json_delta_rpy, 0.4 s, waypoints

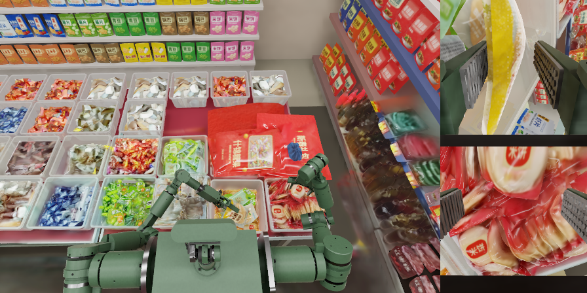R 383 -455 216, 5 -2 -100, -43 -90 0, 82. L 313 -117 143, -36 -77 -53, -23 -48 85, 39. Camera -114 -35 1403, 55 -1 -83, -3 -100 0

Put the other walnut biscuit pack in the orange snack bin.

{"right": {"position": {"x": 0.6, "y": 0.7, "z": 0.0}, "rotation": {"roll": 0.2, "pitch": 0.4, "yaw": -0.2}, "grip": 1.00}, "left": {"position": {"x": -0.3, "y": 4.9, "z": -7.8}, "rotation": {"roll": 7.4, "pitch": -3.0, "yaw": -0.1}, "grip": 0.48}}
